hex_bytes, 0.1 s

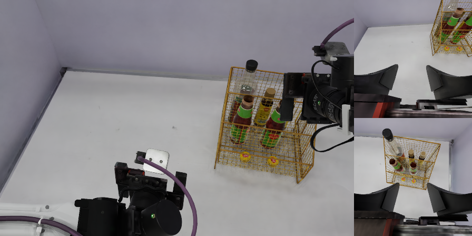R 287 477 426, 1 59 81, 100 1 -2, 83. L -49 586 313, 16 25 96, 99 2 -17, 83. Camera 777, 0 77 64, 100 0 0

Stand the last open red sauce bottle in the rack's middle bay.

80080080080080080000680080080080080080000D
